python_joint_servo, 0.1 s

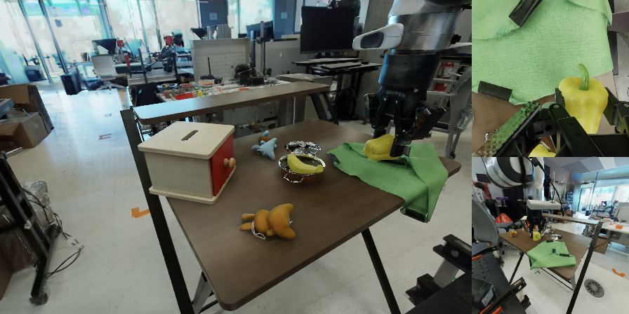R joints 10 22 -4 -131 3 154 -79, 525 45 85, 0 0 -100, -99 15 0, 42. Camera 252 458 279, 84 -31 -45, -37 -93 -4
arm.servo_j([0.167, 0.391, -0.077, -2.289, 0.054, 2.681, -1.372])
arm.gripper.move(0.042)

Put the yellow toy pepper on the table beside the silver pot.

arm.servo_j([0.164, 0.397, -0.075, -2.282, 0.056, 2.681, -1.375])
arm.gripper.move(0.002)
